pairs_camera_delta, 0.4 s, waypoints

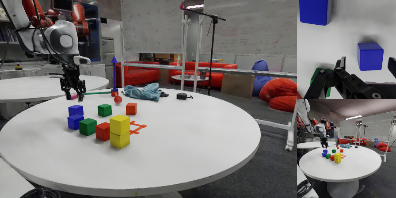R -349 6 866, 1 96 28, -89 -13 45, 72. Camera 322, 0 -96 -26

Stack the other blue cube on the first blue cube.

position x=-10 y=+10 z=+24 rotation rx=-1.6 ry=-1.0 rz=+0.4
